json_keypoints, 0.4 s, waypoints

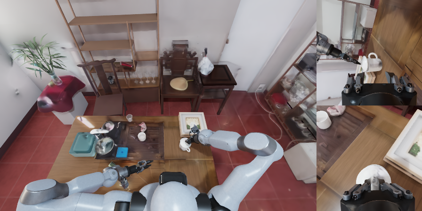R 496 -175 147, 35 27 -89, 59 -80 -1, 16. L 287 112 215, 42 -81 -41, -25 33 -91, 51. Camera -55 37 1254, 65 2 -76, 1 -100 -2
{"right": {"points": [453.4, -207.9, 254.7, 485.2, -160.6, 147.6, 506.6, -189.6, 147.2]}, "left": {"points": [235.6, 209.1, 264.0, 277.7, 123.8, 182.6, 295.5, 100.5, 247.3]}}

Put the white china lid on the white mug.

{"right": {"points": [462.0, -205.3, 251.8, 498.2, -163.7, 144.7, 510.4, -180.0, 144.5]}, "left": {"points": [235.8, 209.2, 264.0, 277.8, 124.2, 182.2, 295.8, 100.5, 247.8]}}
